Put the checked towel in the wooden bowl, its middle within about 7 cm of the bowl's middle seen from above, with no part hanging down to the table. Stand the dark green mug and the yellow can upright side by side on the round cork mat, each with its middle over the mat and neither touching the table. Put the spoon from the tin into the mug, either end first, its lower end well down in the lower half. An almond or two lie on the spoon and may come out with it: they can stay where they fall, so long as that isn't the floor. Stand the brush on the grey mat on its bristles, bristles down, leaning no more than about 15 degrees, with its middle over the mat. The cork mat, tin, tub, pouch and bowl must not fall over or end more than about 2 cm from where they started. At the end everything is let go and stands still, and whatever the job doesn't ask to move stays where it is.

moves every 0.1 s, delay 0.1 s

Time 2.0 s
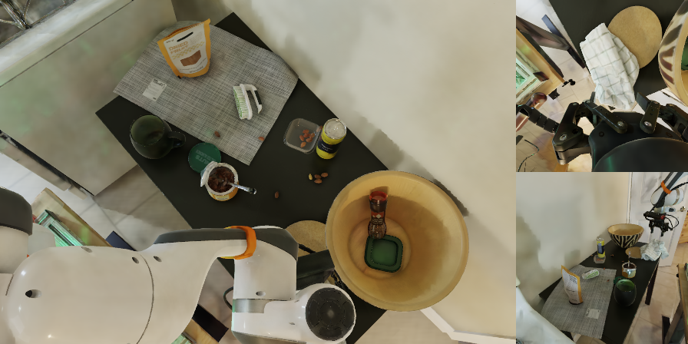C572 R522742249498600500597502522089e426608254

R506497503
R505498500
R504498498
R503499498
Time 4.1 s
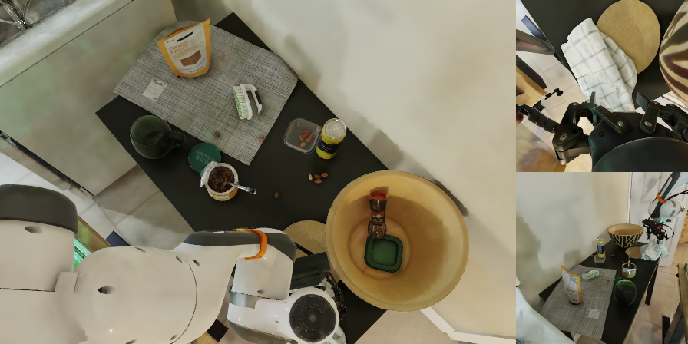C572 R525758252507600506598492519089e437612255

R502521501
R503516501
R503513500
R503510500
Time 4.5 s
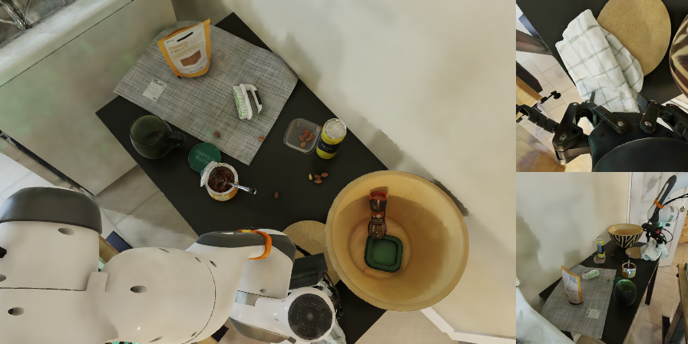C572 R525765253507600506598492520089e443615255

R502510500
R502509500
R502510500
R502507500
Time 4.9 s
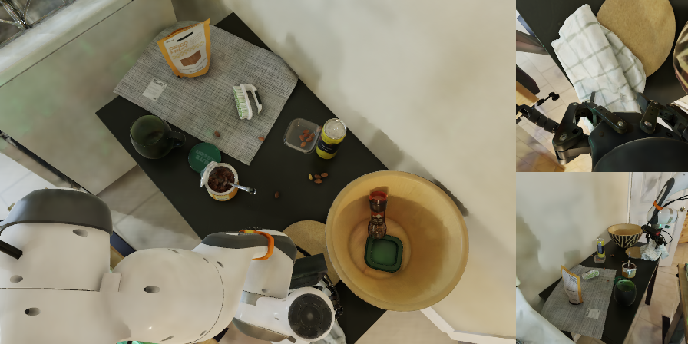C572 R526767253507600506598492519089e445617255

R502505500
R502504500
R502503499
R501503499
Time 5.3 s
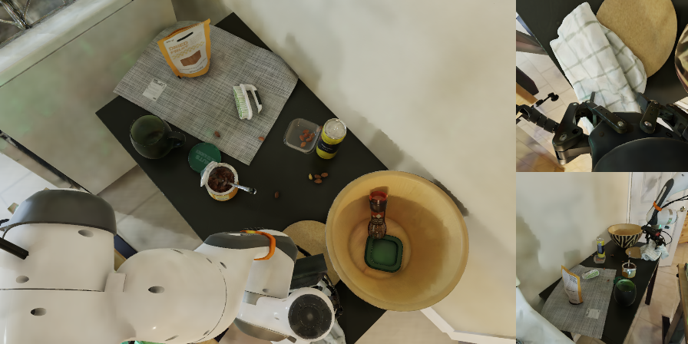C572 R526768253507600506598491520089e445617255

R501503499
R501503499
R501502499
R501502499
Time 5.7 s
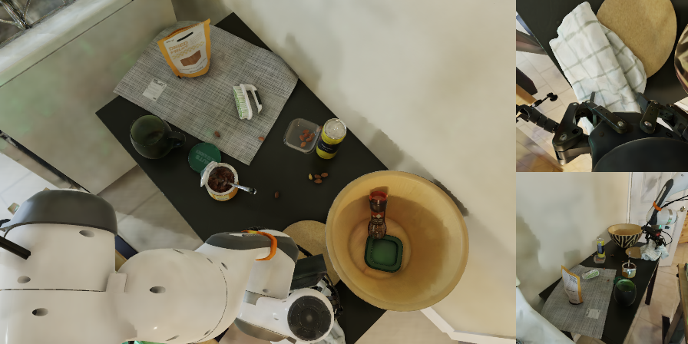C572 R526768253508599507597491520089e446617255

hold
R500501499500500500460
R500501499500500500460
R500501500500500500460
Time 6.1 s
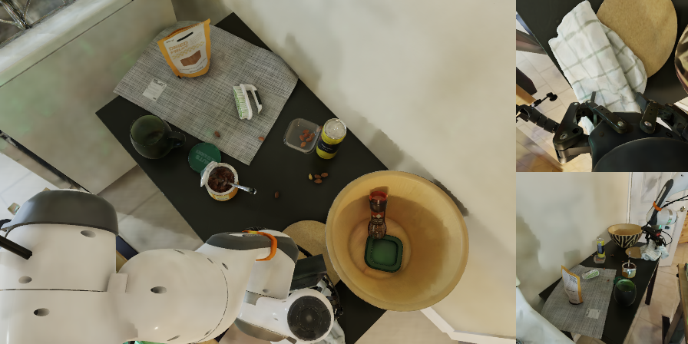C572 R526768253508599507597491521082e446617255

R499503500500500501460
R498506502500500501460
R493508503500500502460e503502502
R492511503500500502460
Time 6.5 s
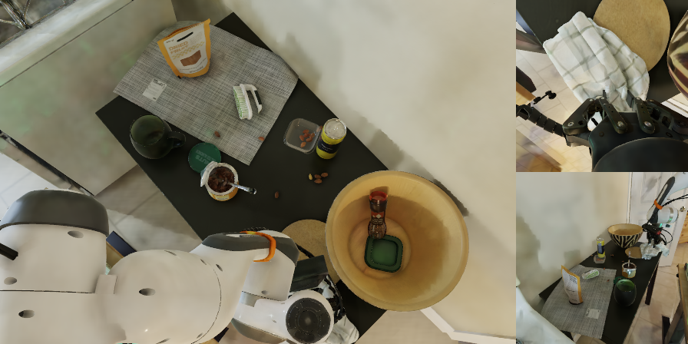C572 R527765252510599507597489521037e443616254

R494512503499500502464
R497512504499500502474
R500512505499500501484
R500510505499500501491e508505503
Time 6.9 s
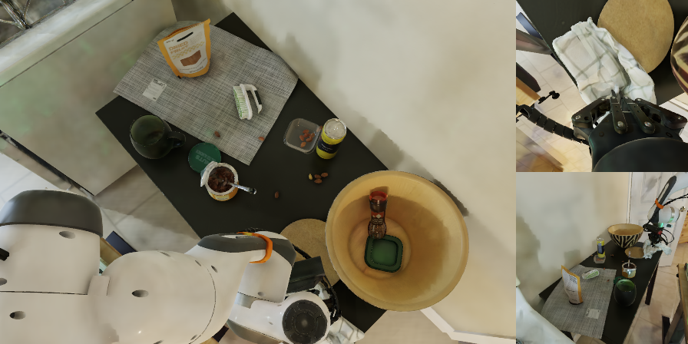C572 R525765251509599507597490520010e442615254

R500510505499500501491
R500510505499500501491
R500510505
R500510505
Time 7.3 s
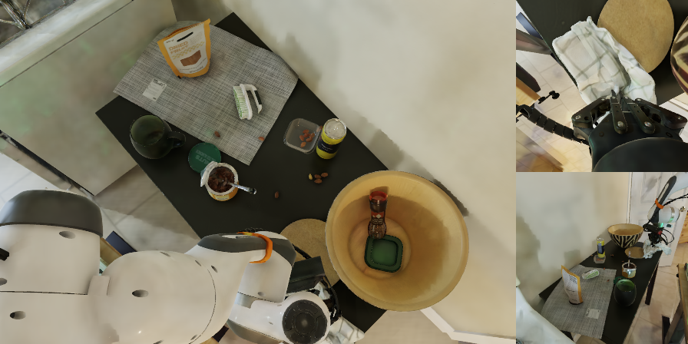C572 R525765251509599507597490520010e442615254

R500510505
R500510505
R498497504
R497485503
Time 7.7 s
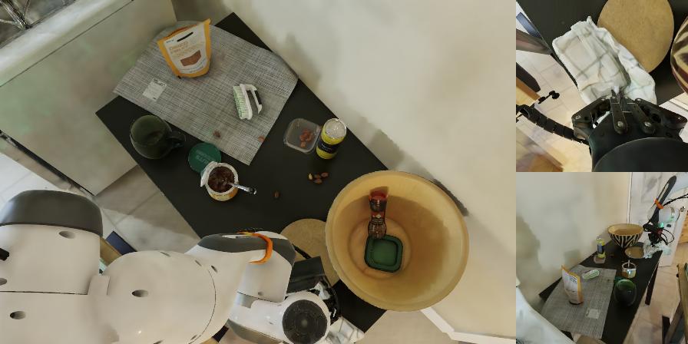C572 R525765251509599507597490520010e442615254

R493468500
R488452496498500503491
R481434492498500504491
R474420489497501505491
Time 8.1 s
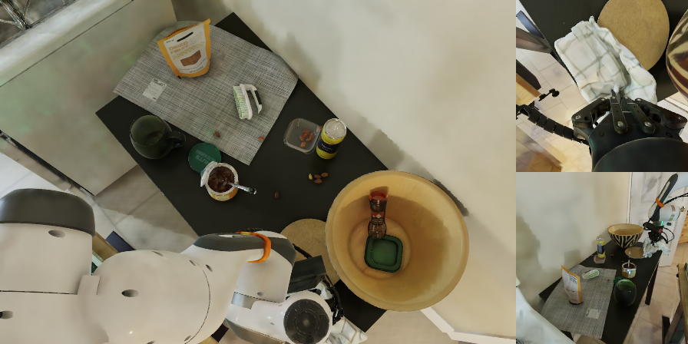C572 R525759250509599506597490522010e437612254

R475433492498502504491
R475429495497502505491
R474428498497502505491
R478422500496502506491
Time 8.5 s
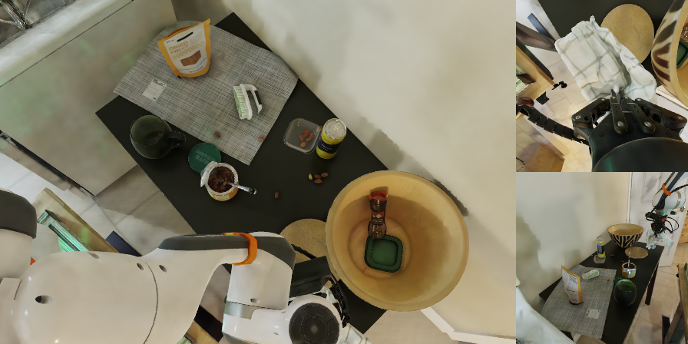C572 R524742248507600505597493523010e425607253

R483415501496503506491
R487420502496503505491
R488429502496503505491
R487452501497503504491
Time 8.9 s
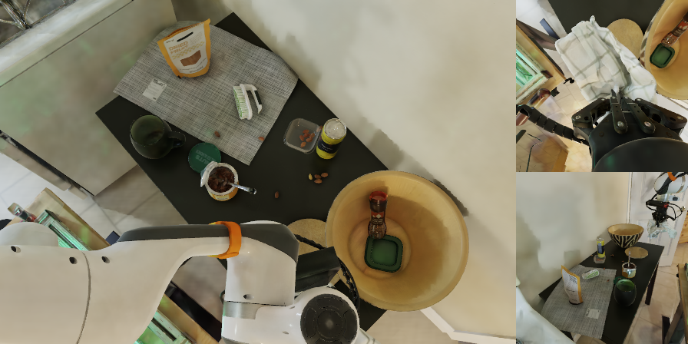C572 R523719249503600503597496523010e413604253

R486472499497503504491
R485486497497502504491
R484492497497502504491
R485492497497502504491
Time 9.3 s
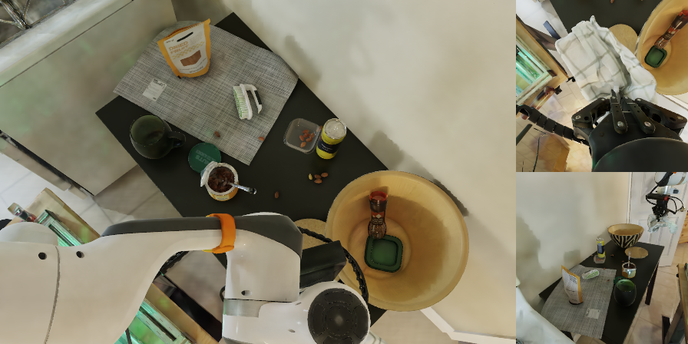C572 R523714250503600502597497523010e410604253

R486492497497503503491
R488491498498502502491
R491491499
R494493499
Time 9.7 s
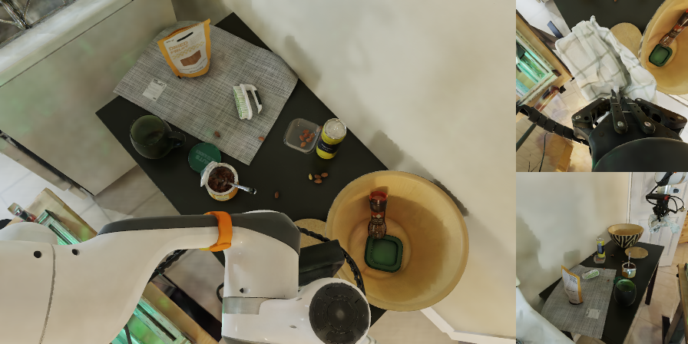C572 R521713249500600500598500522010e409604253

R496497499
R498501499
R499504499
R499504500
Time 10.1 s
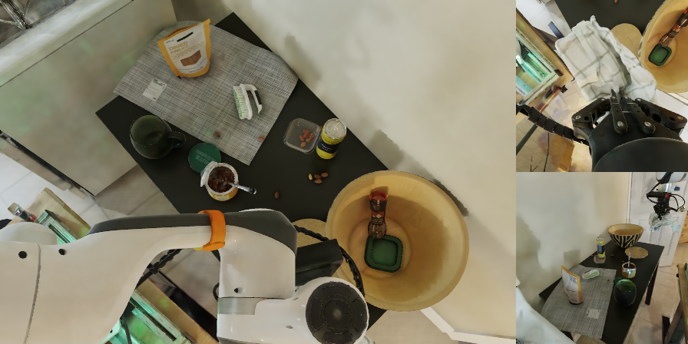C572 R520711249500600500598500521010e407604253

R500503500
R501502501
R502501500
R502501500
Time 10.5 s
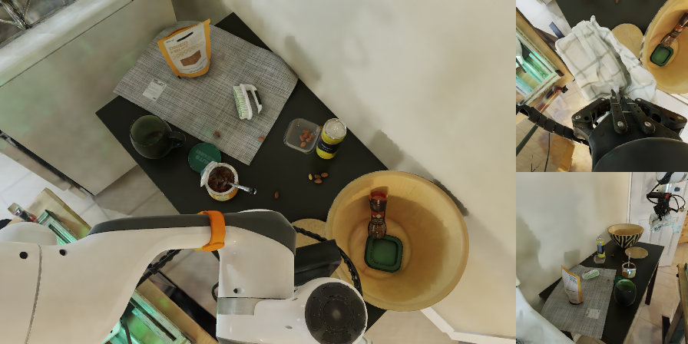C572 R519712249499600500598501521010e407604253

R502501500
R502501500
R502501500
R509500504500495499491
R515499509500490500491
R524498515500482500491
R533497520500477500491
R539497522500474501491
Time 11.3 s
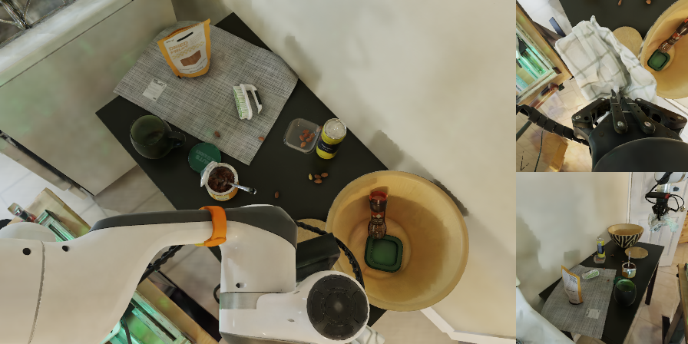C572 R523711252501600500594499534010e409604254

R542498524500472501491
R543499524500472502491
R542499525500472502491
R542499525500472503491
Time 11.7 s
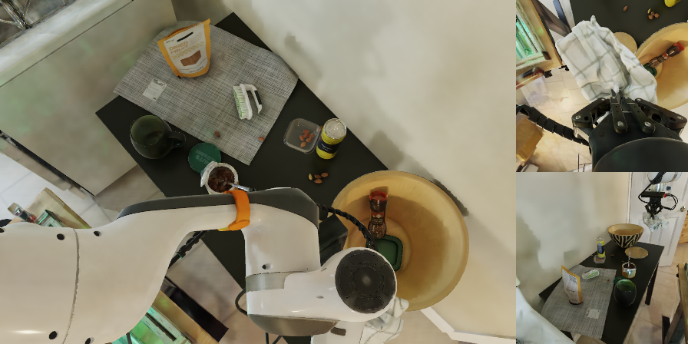C572 R532710258502600499583499555010e416605255

R541499526500472503491
R540499526500472504491
R539499526501471504491
R539499526501471504491
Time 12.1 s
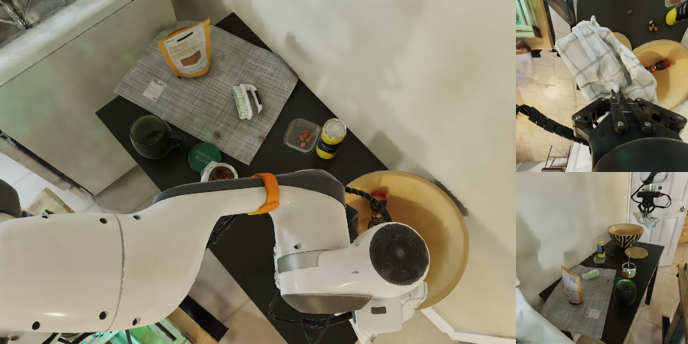C572 R544710266503600498562499578010e427608257

R539499526501471504491
R539499527501472504491
R539500527501472504491
R540500527501472504491
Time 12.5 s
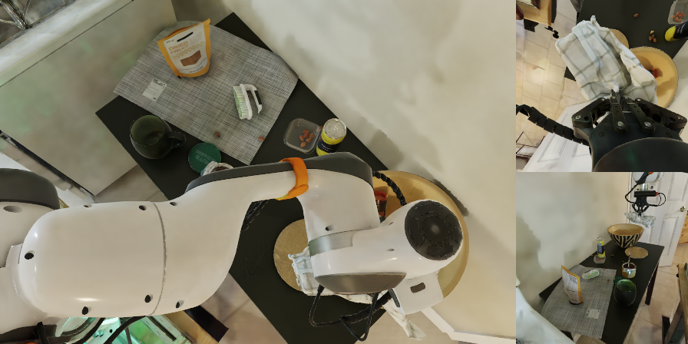C572 R552709272503600498541500591010e435611259

R540500526501472504491
R540500526500472504491
R541500525500471503491
R541501525500471503491
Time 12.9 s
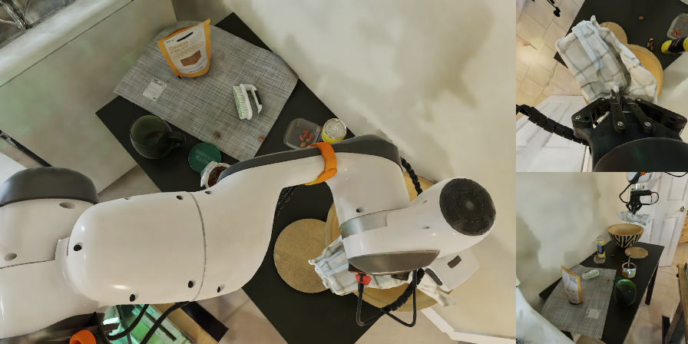C572 R562709279503600499515501599010e444617261

R541502524500471503491
R534517519500477503491
R528531515500482503491
R522540510500486503491
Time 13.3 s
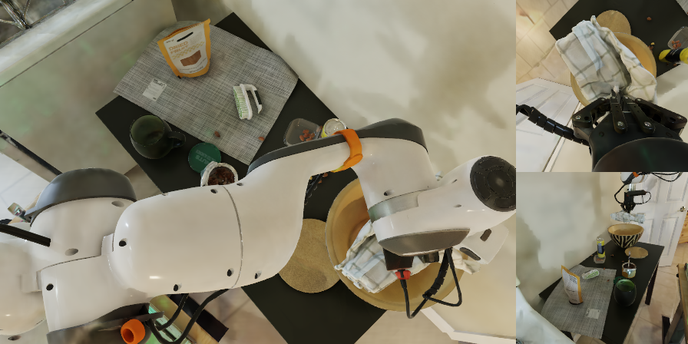C572 R573712286502600499487501599010e454625263

R516546506500491503491
R513545504501494501491
R511541503501497500491
R508535502
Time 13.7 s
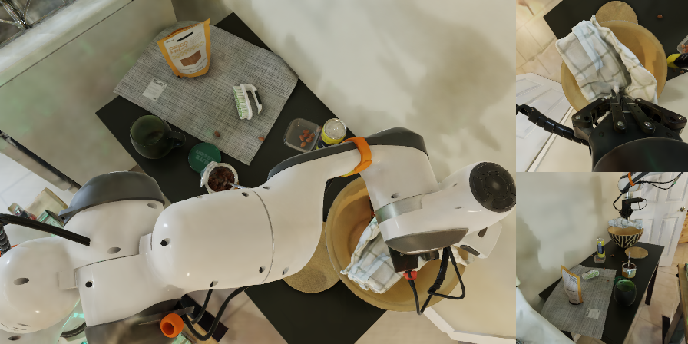C572 R575725288500600498481502598010e460631264

R505523501
R503519501
R503516501
R502517501
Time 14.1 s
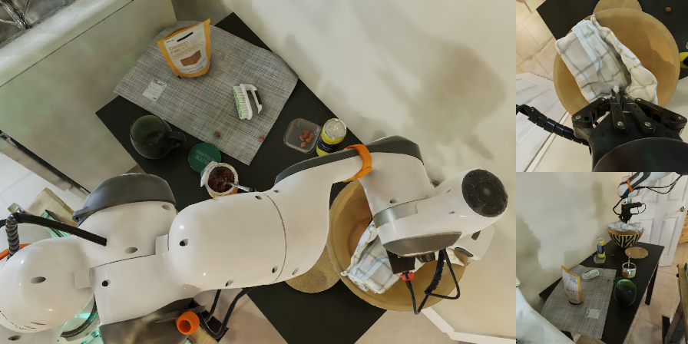C572 R576731288500600498480502598010e462633264

R502518501
R502520501
R501520501
R501521501
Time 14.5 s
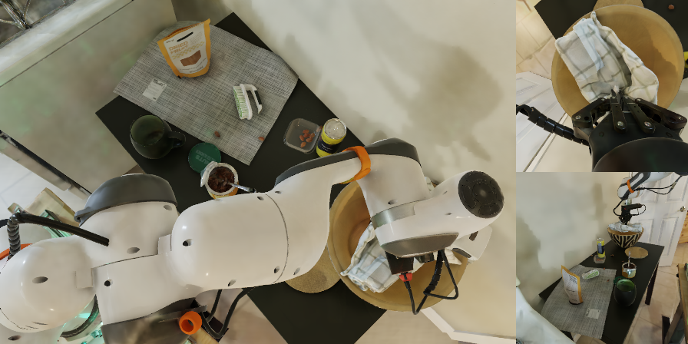C572 R576733288501600498480502598010e463634264

R501521502
R501519502
R501517502
R501515502
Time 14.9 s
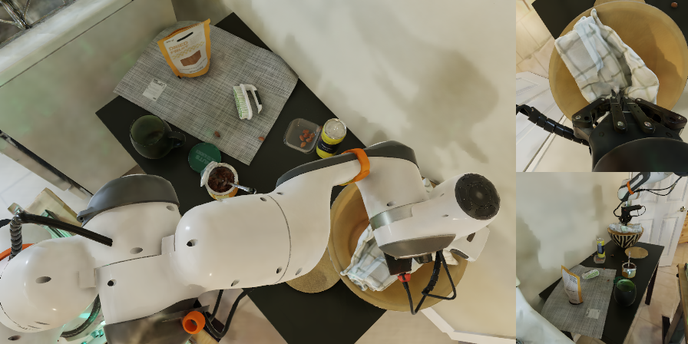C572 R576735287501600498480502598010e463634264

R501514502
R501512502
R500510502
R500508502
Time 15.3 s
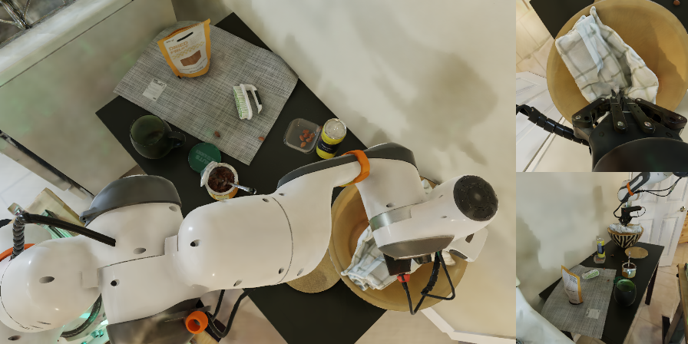C572 R577737287501600498480502598010e464635264

R499507502
R499506502
R499504502
R499502502
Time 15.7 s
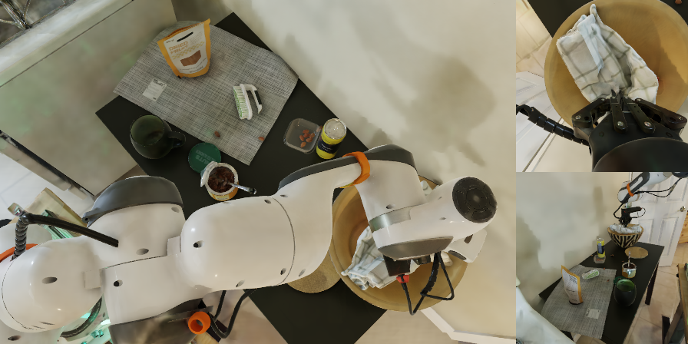C572 R577739287501600499480501598010e464636264

R499500502
R499498502
R499497501
R499497501
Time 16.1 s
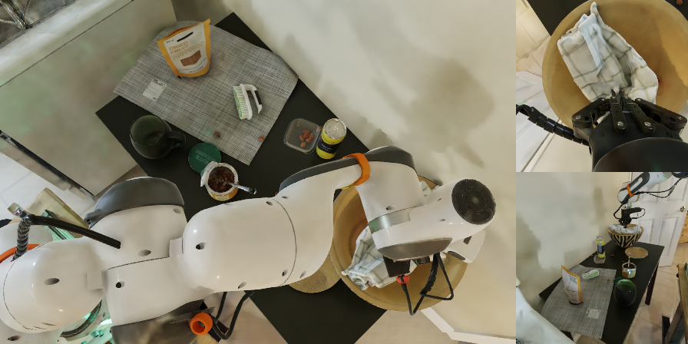C572 R577739288501600499479501598010e464636264

R499497501
R499497501
R499497501
R499497501
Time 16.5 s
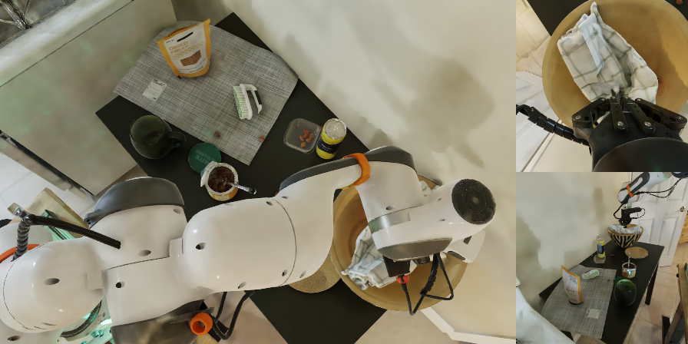C572 R577739288501600499479501598010e464636264

R499497501
R499497501500500501540
R499497501500500501540
R499498501500500501540
R500498499500501500540
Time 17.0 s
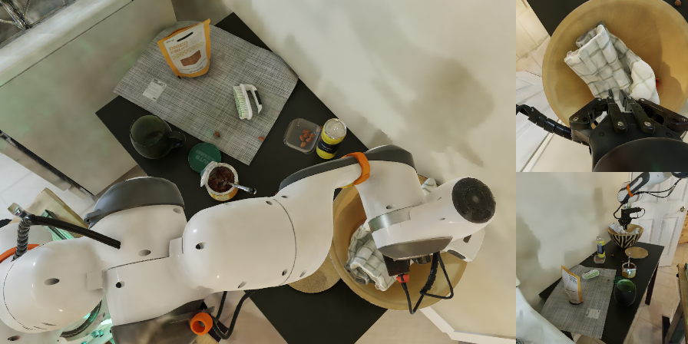C572 R576739289500600500478500598031e464636264

R502498496500501500540
R502498494499501500540
R502498495499501500540
R502498496499501500531
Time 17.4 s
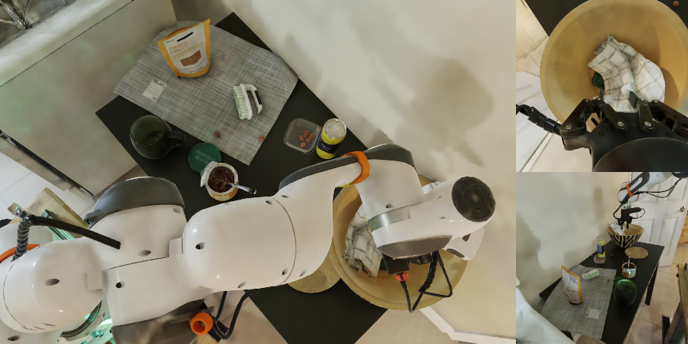C572 R576739289500600500479500598068e464636264

R502498497500500500521
R502498499500500499512
hold
hold
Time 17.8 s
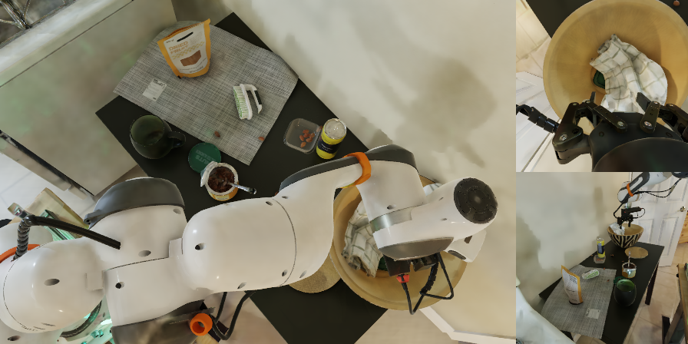C572 R577739288500600499479501598089e464636264

hold
hold
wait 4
R500487500
R500474500
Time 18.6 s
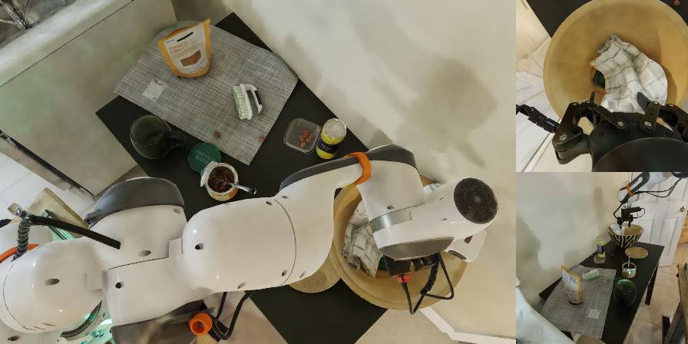C572 R577739288500600499479501598089e464636264

R499454500
R497439499
R495429499
R494426499
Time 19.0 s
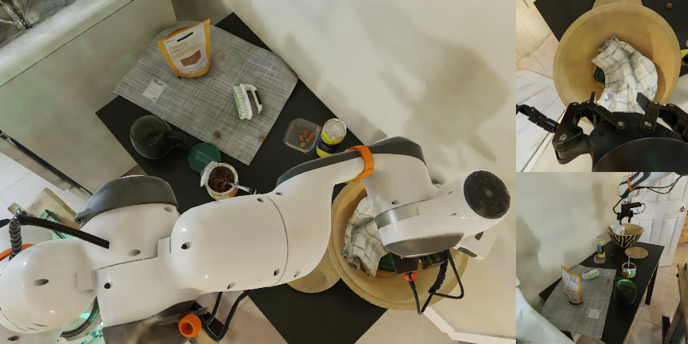C572 R578727288502600500480501598089e462633263

R494435499
R494445499
R495467499
R497485500
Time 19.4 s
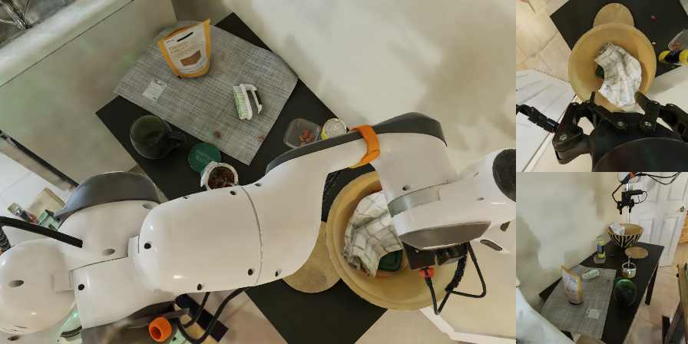C572 R577706288503600500480501598089e458629263

R497497499499499503500
R497502499499499503500
R499502499
hold
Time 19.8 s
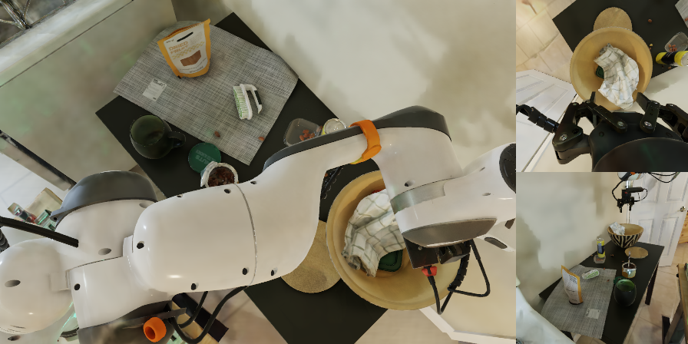C572 R576705288502600499480501598089e458628263

hold
R502501499
hold
hold
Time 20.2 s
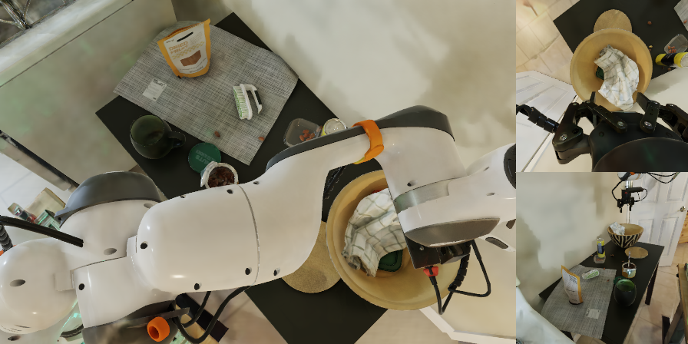C572 R576705288500600499480501598089e459629263

hold
hold
hold
hold
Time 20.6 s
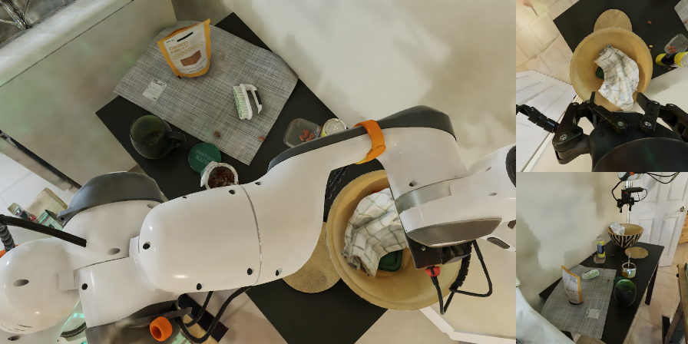C572 R577705288500600499479501598089e459630264

R497503508500498499500e497497502
R493513531501494498500e494495509
R484527563502487496500e489493519
R472543596503481493500e482489529
R455555619504477492500e475486536
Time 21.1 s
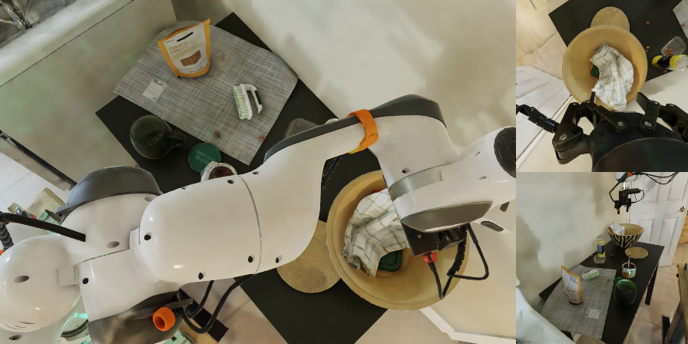C572 R575708298501600500472501596089e458630267

R460542587503483494500e477486526
R448541582504483493500e472482524
R441538574505482492500e467479521
R431538573506481492500e464477520
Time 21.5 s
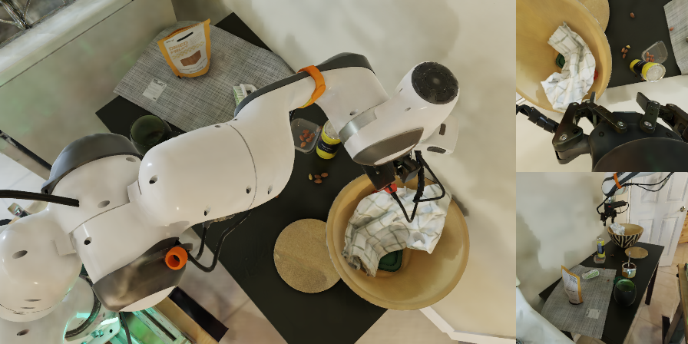C572 R564724332507600503451500587089e455629277

R428534563505483493500e463477517
R441522540504488494500e468479510
R463508513503494496500e476481501
R482498494503498497500
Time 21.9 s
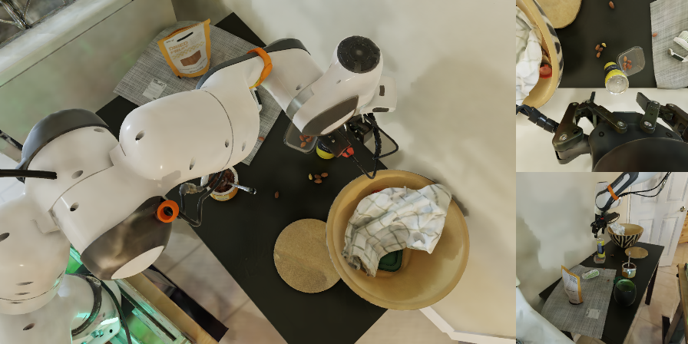C572 R545736356512599509435501576089e448627284

R493493485503500498500
R496493486503501498500
R495495489503502499500
R494496492502502499500
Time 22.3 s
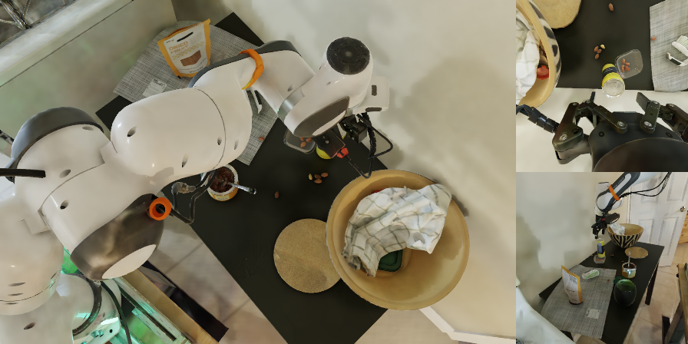C572 R545735354513599510435501576089e446625284

R493498493
R493501494
R494503497
R496504499
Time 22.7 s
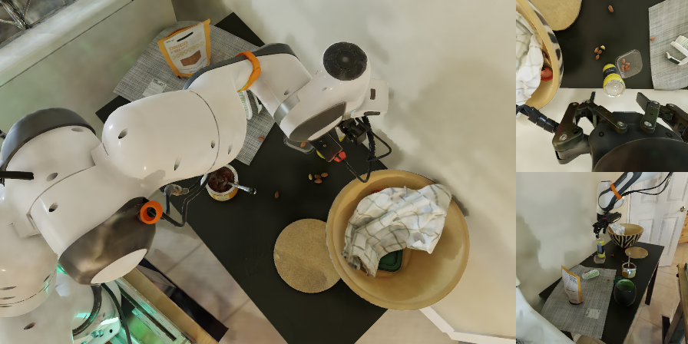C572 R544734353514598511436501577089e445623283

R499503501
R501501502
R502500502
R502500502
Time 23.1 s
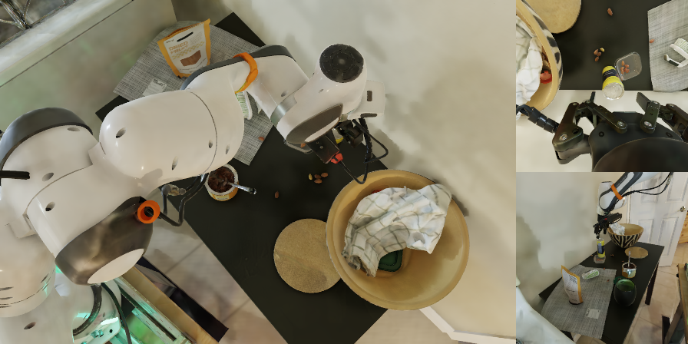C572 R542734352513599510436501577089e444623283

R502500501
R502500501
R502500501
R502500502
R502500502
R502500502
R502500501
R501501501
R501502501
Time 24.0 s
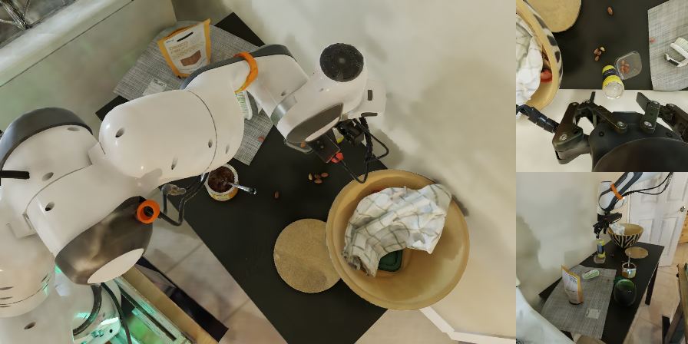C572 R543734352514598511436501577089e444623283

R501502500
R501502500
R502513502
R503521503
R504522503
R505522504
R506520505
